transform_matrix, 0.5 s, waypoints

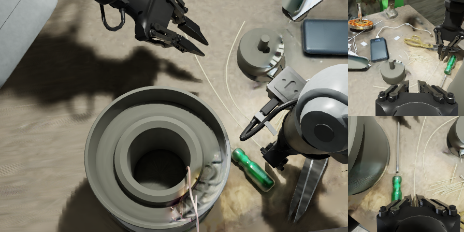R 293 -213 27, 10 7 -99, 49 -87 -1, 12. L 468 -141 116, -41 -62 -67, -84 55 0, 20. Camera 132 -2 871, 30 -8 -95, -27 -96 0
right matrix: 0.865 0.492 0.099 0.293 0.487 -0.870 0.070 -0.213 0.120 -0.012 -0.993 0.027; gripper: 0.012
left matrix: -0.366 -0.836 -0.408 0.468 -0.561 0.548 -0.620 -0.141 0.742 0.002 -0.670 0.116; gripper: 0.020

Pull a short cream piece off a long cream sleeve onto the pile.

right matrix: 0.866 0.492 0.089 0.293 0.491 -0.870 0.044 -0.217 0.099 0.006 -0.995 0.010
left matrix: -0.366 -0.837 -0.407 0.468 -0.562 0.548 -0.620 -0.141 0.742 0.002 -0.671 0.116
